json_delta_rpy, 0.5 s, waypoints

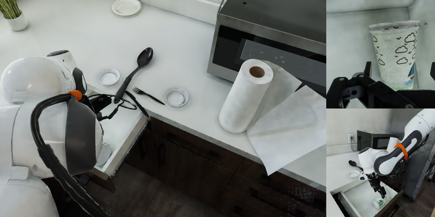R 411 340 -60, -24 -26 -94, -97 10 22, 88. Camera 164 -146 794, 49 30 -82, 52 -85 0

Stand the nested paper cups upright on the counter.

{"arm": {"position": {"x": -5.0, "y": -7.8, "z": -41.3}, "rotation": {"roll": -10.1, "pitch": 1.0, "yaw": 1.1}}}
